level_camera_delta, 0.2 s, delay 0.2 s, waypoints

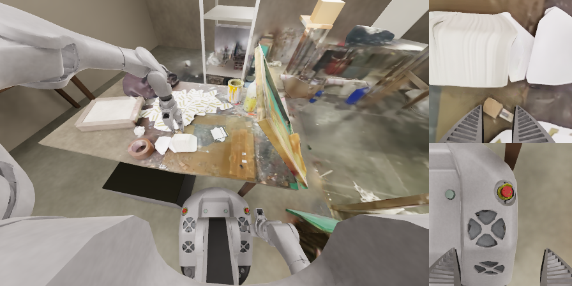R 253 939 -8, 0 100 4, 100 0 0, 119. L -223 585 493, 0 100 0, -100 0 -7, 43. Base. Head 0 55. Camera 609, 1 82 57, 100 -1 0

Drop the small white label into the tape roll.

R501500499500500500500 L501467501500499500494 B500500500 E500499
